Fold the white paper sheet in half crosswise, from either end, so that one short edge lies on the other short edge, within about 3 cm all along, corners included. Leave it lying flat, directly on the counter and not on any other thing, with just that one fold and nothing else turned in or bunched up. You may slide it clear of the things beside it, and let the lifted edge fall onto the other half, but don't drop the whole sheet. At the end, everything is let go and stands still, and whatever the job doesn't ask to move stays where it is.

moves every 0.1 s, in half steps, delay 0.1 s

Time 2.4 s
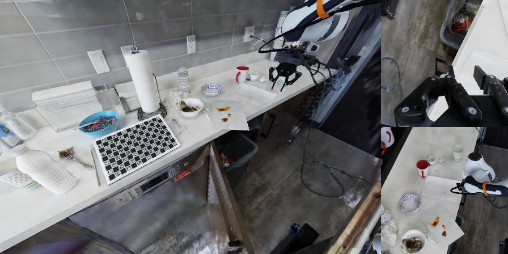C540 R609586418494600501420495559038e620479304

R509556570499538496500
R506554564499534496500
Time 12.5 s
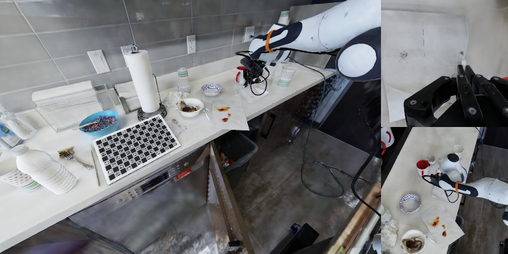C540 R587602469480594527448466579008e614520334

R492494521508494501491
R494490521508494501491
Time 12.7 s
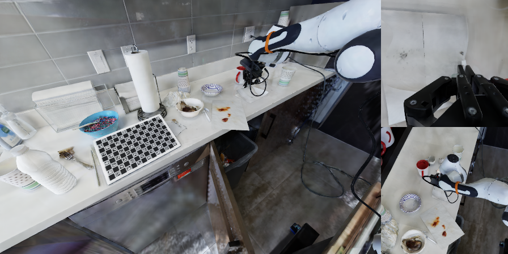C540 R587603469479594527448466579008e614521334

R494488521508494501491
R495484518508494501491
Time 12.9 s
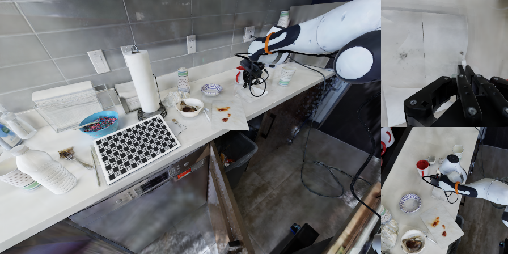C540 R587604469479594527448466578008e614522334

R495482518508494501491
R493482517507496499491
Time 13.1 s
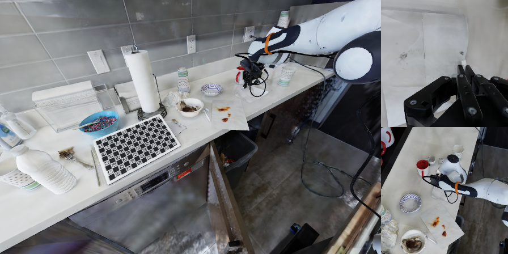C540 R587604470479594528448465578008e614522334

R495482515507496499491
R495486512507496499491
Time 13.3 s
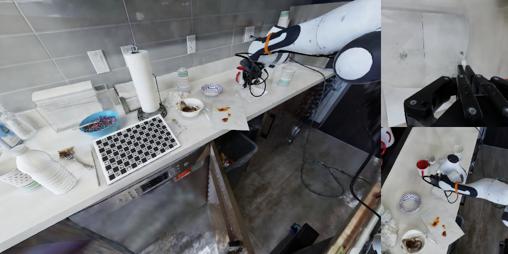C540 R587603470478593529448464577008e614522334

R497492508
R500498503
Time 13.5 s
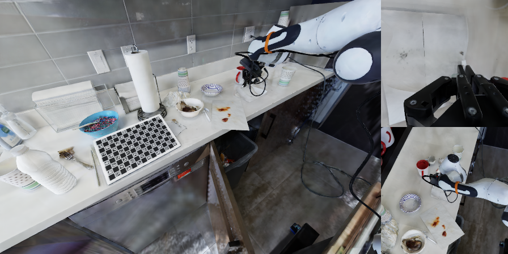C540 R586602471478593530447463576008e614522334

hold
hold
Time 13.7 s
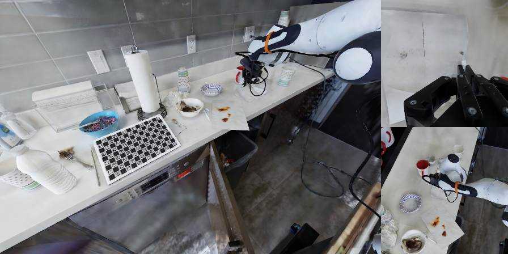C540 R586602472478593530447462576008e614522334

hold
hold
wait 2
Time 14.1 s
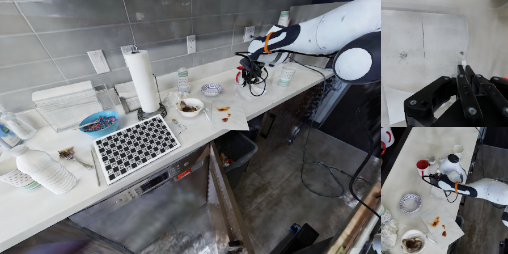C540 R586602472478593531447462576008e614522334

hold
hold
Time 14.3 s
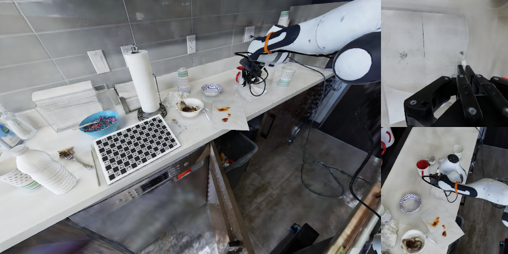C540 R586602472478593531446462576008e614522334

hold
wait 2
R500498497500500500527
